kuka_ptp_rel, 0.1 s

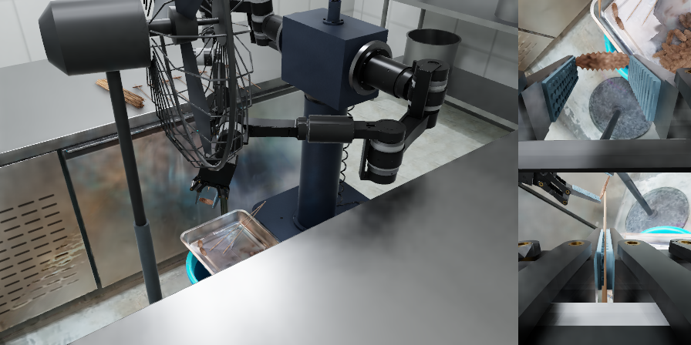R joints -9 29 -120 82 33 51, 417 -30 741, 40 68 -61, 31 -73 -61, 1. L joints 0 71 -56 78 -73 -88, 547 101 669, 11 -34 -93, -78 55 -29, 45. Camera 1024 1099 1522, -46 -69 -56, -83 56 0

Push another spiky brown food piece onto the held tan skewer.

R: GRIP(0.0)
L: PTP_REL {A1 -0.06, A2 -0.17, A3 -0.38, A4 0.00, A5 -0.02, A6 -0.16}
L: GRIP(45.5)
